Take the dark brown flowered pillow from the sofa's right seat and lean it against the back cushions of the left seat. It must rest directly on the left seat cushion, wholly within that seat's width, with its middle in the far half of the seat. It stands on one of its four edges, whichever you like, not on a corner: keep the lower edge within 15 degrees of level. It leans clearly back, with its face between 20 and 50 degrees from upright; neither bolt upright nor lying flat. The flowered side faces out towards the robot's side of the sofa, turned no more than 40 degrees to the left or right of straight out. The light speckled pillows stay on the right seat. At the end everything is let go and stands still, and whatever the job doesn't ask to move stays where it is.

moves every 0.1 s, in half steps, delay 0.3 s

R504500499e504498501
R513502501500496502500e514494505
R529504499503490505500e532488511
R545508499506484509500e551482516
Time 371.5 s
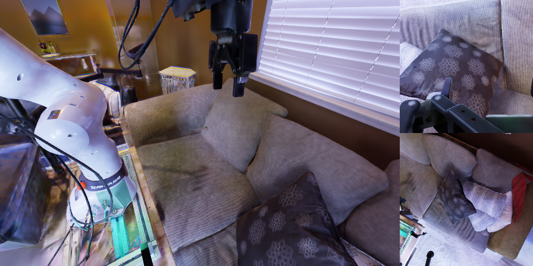C535 R513538338499598479467520592088e395475337

R559512496506480509500e565480521
R569516495507476511500e576482522
R577524493509474510500e588484523
R588530488511472512500e600488522
R595540483511468512500e610496520
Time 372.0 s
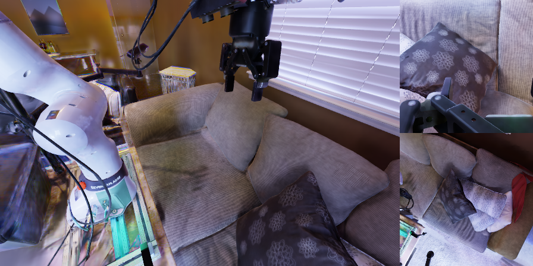C535 R523540338496598482454514588088e407472340

R600550479513466511500e617504516
R603560474513466509500e621514513
R603570466512466507500e622524509
R600578463512466507500e620534503
R597586459514464507500e619544499
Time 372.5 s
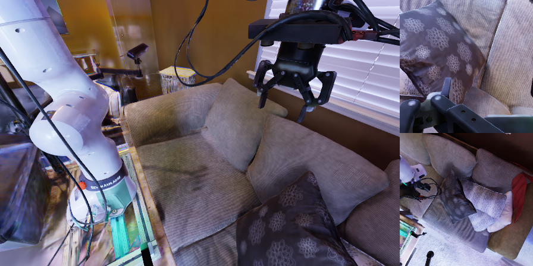C535 R546551334490599489431501572088e433471344

R590592455514464505500e616552494
R583596452511466503500e605558490
R571598455511468503500e596562486
R563598455511470503500e586566483
R555594455511472501500e576564481
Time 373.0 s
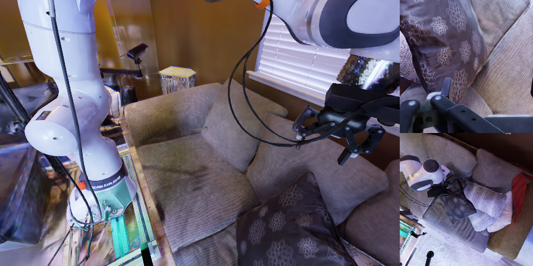C535 R570574323486599496411490545088e463481345

R544584460508476500500e562560483
R533572469506480500500e548552486
R525560475506484500500e538544488
R520544481504488501500e529534491
R511524487504492499500e515520494
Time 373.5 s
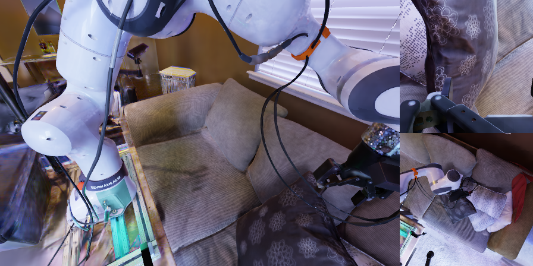C535 R583597312485599500404485523088e481495341

R506504499e504506499
R500496502
hold
hold
hold
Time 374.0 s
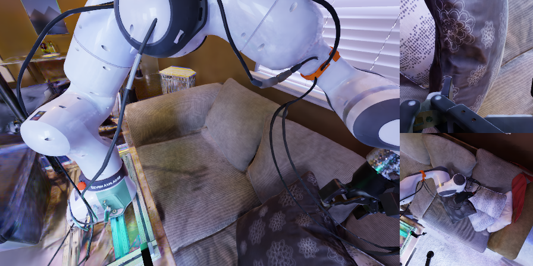C535 R587607308484599502402484513088e488503339

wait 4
R513528501499500502500
R525556500500500506500
R531564500500500506500
R531558500501502506500
R529548499503502505500
R527548500501500506500
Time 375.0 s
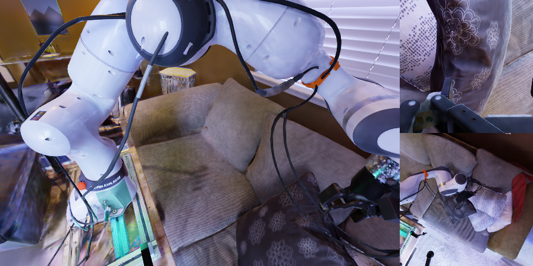C535 R589614308482598502402482512088e491508339

R529562499501500506500
R527560501501500506500
R523548500
R512552497
R500554500
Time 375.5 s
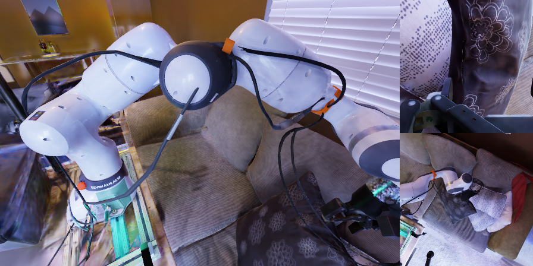C535 R595629308477597503403477512088e499525336

R496568501
R496576501
R486558501500502502500
R478538503501502504500
R466524504501500506500
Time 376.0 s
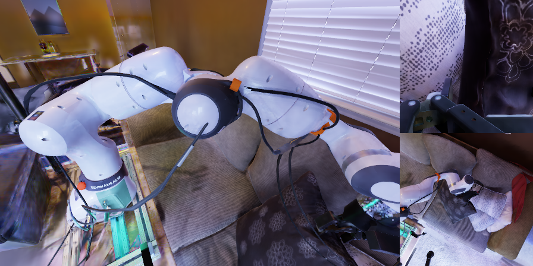C535 R596644308476597503404476512088e502537335

R460522506502500508500
R454510507502500508500
R450502504500500508500
R450490504500500506500
R453488503500500506500
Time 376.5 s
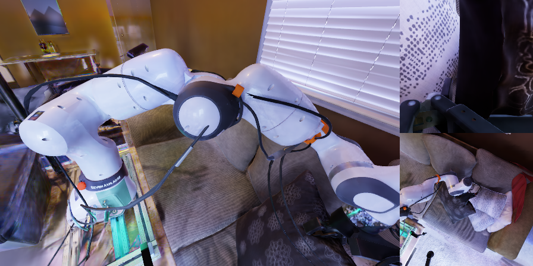C535 R591652309473596503405473512088e502538335

R466492502
R473496499501500504500
R475498500
R477496500500500506500
R477496500
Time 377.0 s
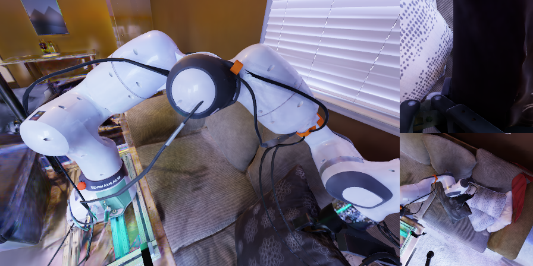C535 R581649311469595504406469512088e500528337

R479498499
R481498499
R484498500500500502460
R485500500500500502460
R487502499500500502460
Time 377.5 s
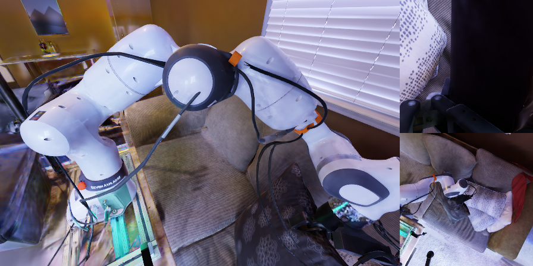C535 R577648311467594504407467512088e499524338

R485508500499500504460
R487510499499500504460
R487510497499500504460
R487510497501500504460
R487510497501500504460
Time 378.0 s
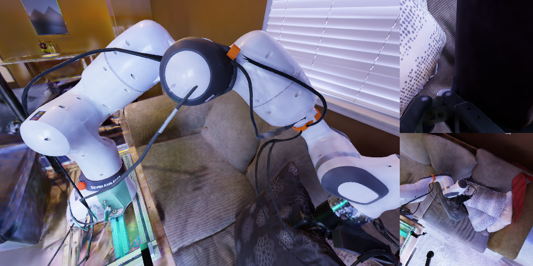C535 R577646312468595504406467512072e498522338

R487510497
R487510497
R487510497
R487510497
R487510497
R487510497
R487510497
R473496499
R457484502500500500490
R446472507
R445468510498498499490
R452464516
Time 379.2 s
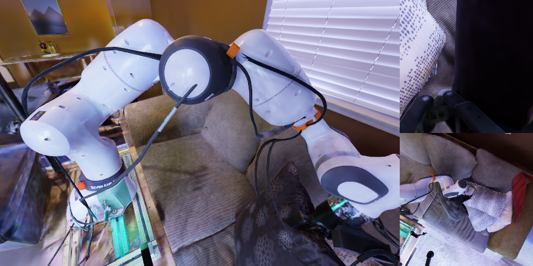C535 R576645312468595505406468512071e497520338

R455458519498498499490
R455448528500496498490
R456444532
R460444539500496498490
R464446538499494496490
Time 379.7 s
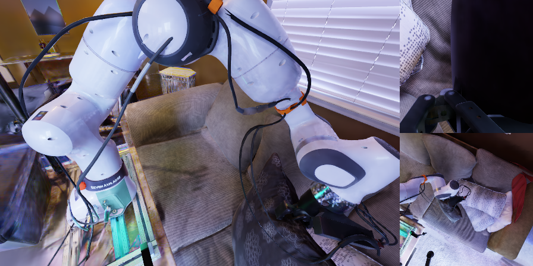C535 R564637316470595504405470511068e489505342

R464446536499494496490
R460444537497494497490
R462444536497496497490
R462444538499496496490
R476466520
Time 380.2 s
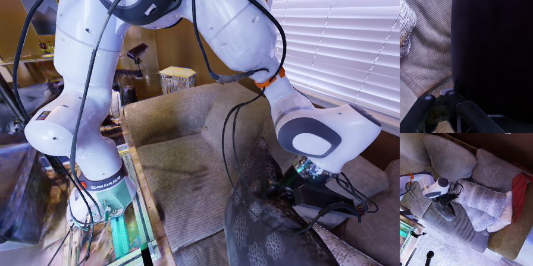C535 R556625325472596503404472507068e478492345

R492486502
R506502492
R505498497
R502492501
R498494500
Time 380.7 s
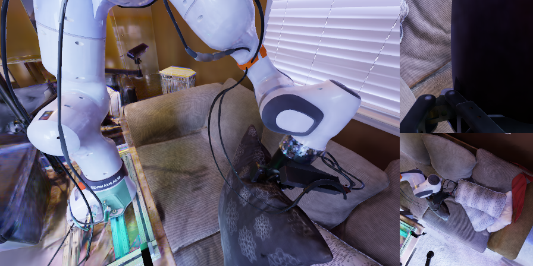C535 R548616331474597502404474504068e467483347

hold
hold
hold
hold
hold
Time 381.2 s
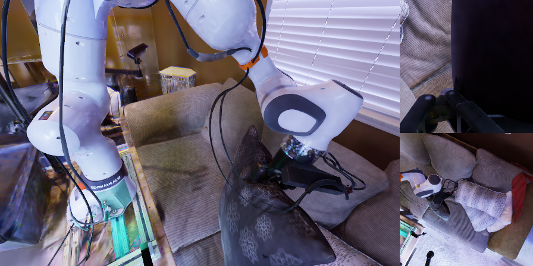C535 R549615331474597502404474504068e468483347

hold
R499502529498496500490
R497504561498494500490
R496504583500492500490
R496502549
R497500536502496500490
R496502549500494500490
R494504582500492500490
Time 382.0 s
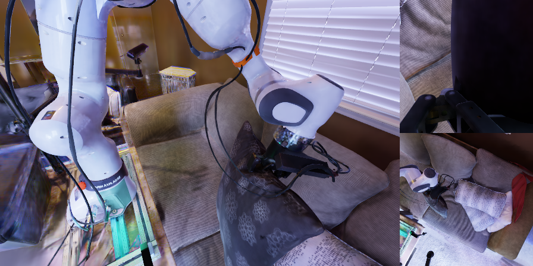C535 R548616343474596500404474500068e467483350

R495502555
R495502538500496500490
R497502544500494500490
R495504578500492500490
R498504556
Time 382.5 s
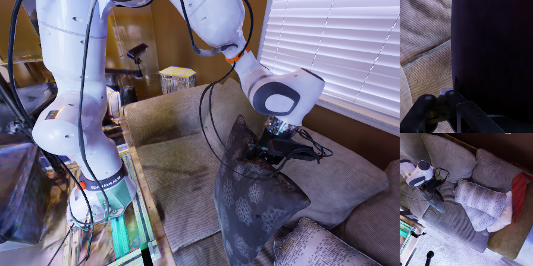C535 R548617356474596498404474495068e467483354

R500504541500496500490
R500504548502496500490
R495504578502492500490
R495504555
R498504542500496500490
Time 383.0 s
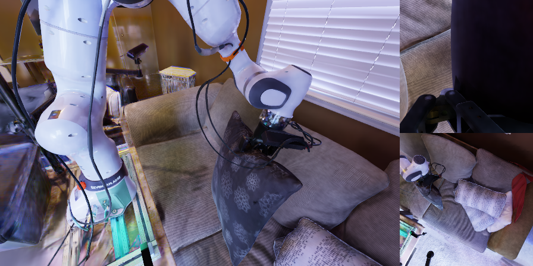C535 R547617368474597497404474490068e467484357

R501502547500496500490
R497504577500492500490
R497504554
R498504542500496502490
R500502548500494502490
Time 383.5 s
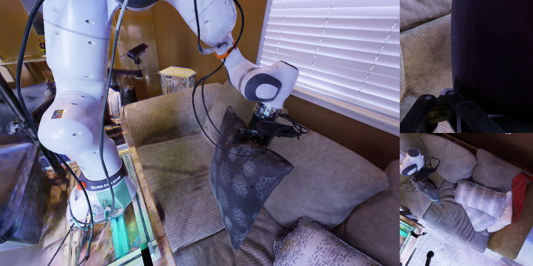C535 R546618384475597496404475485068e468485361

R495502578500492502490
R495502555
R498502540498496500490
R499502546500494500490
R495504578500492500490
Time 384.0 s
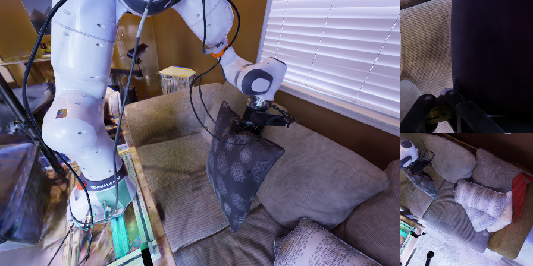C535 R545619400475597495406474480068e469487367

R495504555
R500504541499496502490
R500502548500494502490
R495504578500492502490
R495504555
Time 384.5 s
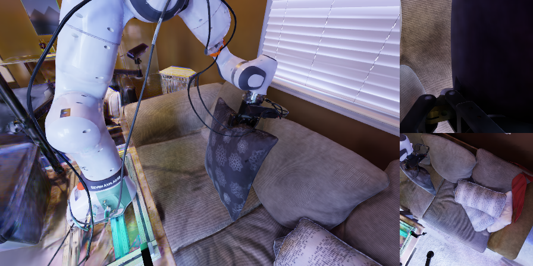C535 R544620413476597493406475475068e471491372

R498502542499496502490
R501502547500494500490
R495504578500492500490
R493504555
R498502542499496502490
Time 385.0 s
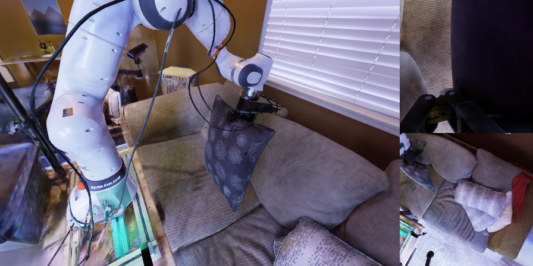C535 R544621424475597492408474471068e473494376

R501500547500494502490
R496504575500492502490
R493506555
R499504544498496500490
R500502549500496500490
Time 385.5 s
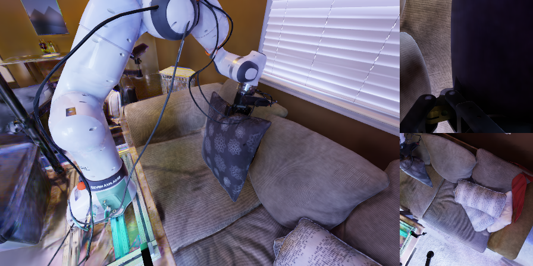C535 R543622441476597491410474465067e475500382

R494506574500494500490
R488514577
R492516566498496500490
R496512550
R491514556
